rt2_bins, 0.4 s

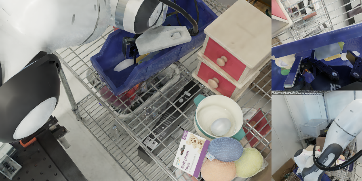R 687 154 33, -5 -10 -99, -95 31 1, 88. Camera 328 -250 885, 27 36 -89, 79 -61 0

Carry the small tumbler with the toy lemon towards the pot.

0 128 128 120 128 128 128 0
